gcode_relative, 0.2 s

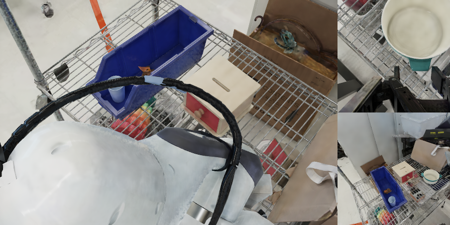R 573 -151 64, 29 31 -91, 71 -70 -1, 48. Camera 315 -229 903, 37 37 -86, 71 -71 0

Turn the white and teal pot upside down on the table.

G91 G1 X0.1 Y-0.4 Z-0.5 A0.0 B0.0 C0.0 S48.1
